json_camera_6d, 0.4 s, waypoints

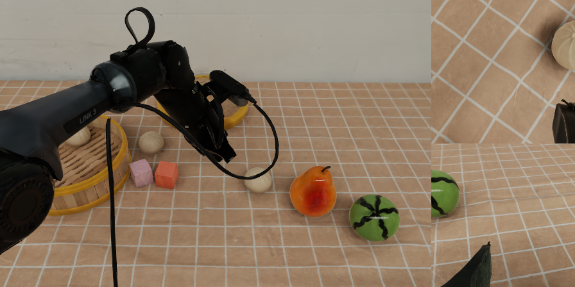R 370 193 383, 20 -30 93, 98 9 -18, 100. L 6 17 629, 35 52 78, 57 54 -62, 0. Camera 525, 1 -74 -67
{"right": {"position": [0.370, 0.193, 0.383], "rotation": [0.027, -0.948, -0.316, 0.980, 0.088, -0.180], "gripper": 0.100}, "left": {"position": [0.006, 0.017, 0.629], "rotation": [0.745, -0.659, 0.104, 0.566, 0.541, -0.622], "gripper": 0.000}}

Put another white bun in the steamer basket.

{"right": {"position": [0.370, 0.193, 0.383], "rotation": [0.026, -0.948, -0.316, 0.980, 0.087, -0.181], "gripper": 0.100}, "left": {"position": [0.072, 0.062, 0.671], "rotation": [0.737, -0.672, 0.076, 0.561, 0.545, -0.623], "gripper": 0.073}}
